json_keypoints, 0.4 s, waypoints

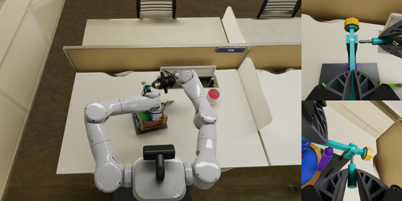R 611 -12 196, 9 87 -49, 84 20 50, 13. L 540 37 189, 63 13 -77, 21 -98 0, 8. Camera -106 45 1272, 48 -3 -87, -4 -100 1
{"right": {"points": [599.8, -116.2, 254.9, 596.8, -15.6, 187.3, 624.6, -9.1, 204.0]}, "left": {"points": [464.3, 20.6, 280.7, 542.6, 23.0, 188.8, 536.7, 50.1, 188.6]}}

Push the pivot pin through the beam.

{"right": {"points": [598.3, -111.8, 255.0, 600.9, -10.1, 190.6, 617.7, -6.1, 200.7]}, "left": {"points": [461.9, 20.7, 279.8, 539.3, 26.2, 187.7, 535.1, 45.7, 187.5]}}
